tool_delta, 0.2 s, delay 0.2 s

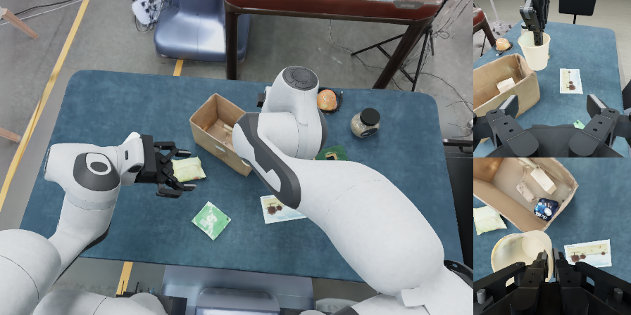R 83 845 394, -13 99 0, 99 13 -3, 6. L -112 817 320, 81 56 17, 20 0 -98, 85. Camera 1087, 1 92 40, 100 -1 0

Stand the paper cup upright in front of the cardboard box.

R454541498500500496501 L544521543493499505501
